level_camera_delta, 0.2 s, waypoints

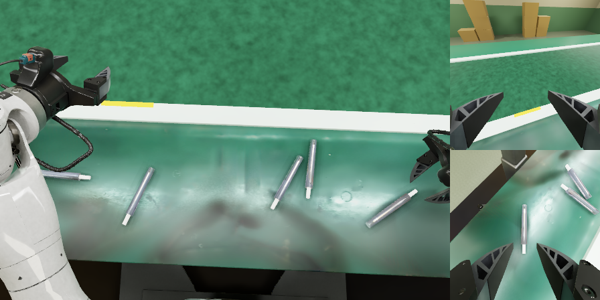R 396 813 201, -34 92 -22, -56 -1 83, 42. L -252 663 383, 27 57 77, 95 -3 -31, 90. Camera 889, 0 95 32, 100 0 0

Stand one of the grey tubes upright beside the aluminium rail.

R498513498497501502504
